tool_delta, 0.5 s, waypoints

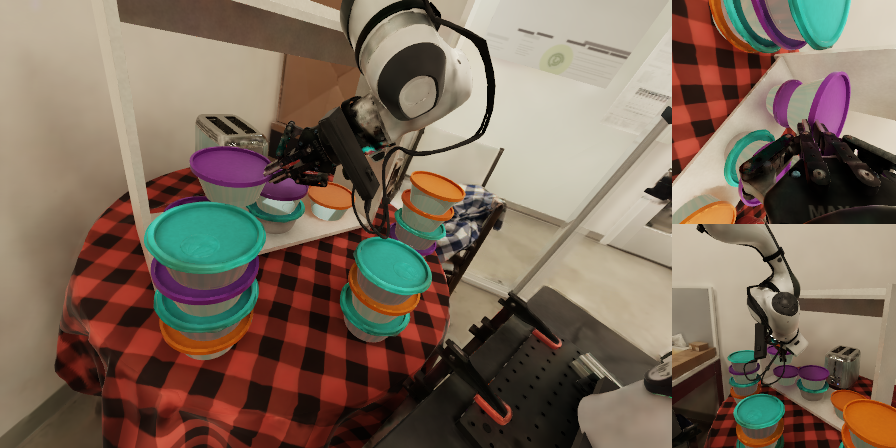R -61 243 477, -74 67 4, -67 -75 3, 10. Camera 494, 13 56 82, 97 -24 0

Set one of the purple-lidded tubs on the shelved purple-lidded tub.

R480501593500496505490
